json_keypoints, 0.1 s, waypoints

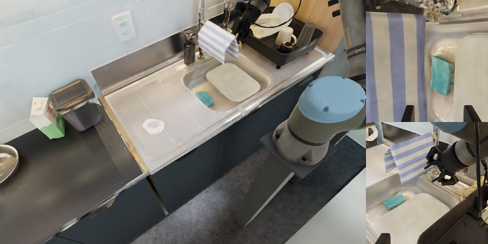R 327 -291 321, 63 62 -47, 70 -71 0, 88. L 599 -25 145, 0 71 -70, 0 -70 -71, 50. Camera -98 713 800, 52 -29 -80, -56 -83 -6
{"right": {"points": [252.0, -365.2, 377.6, 289.3, -252.4, 321.2, 365.0, -328.8, 321.1]}, "left": {"points": [599.3, -109.8, 229.7, 599.2, -49.5, 120.2, 599.3, 0.1, 170.2]}}

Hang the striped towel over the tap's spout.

{"right": {"points": [252.2, -365.4, 377.2, 289.6, -252.6, 320.8, 365.3, -329.0, 320.7]}, "left": {"points": [596.0, -142.6, 266.2, 596.3, -95.4, 143.5, 596.2, -19.8, 219.4]}}
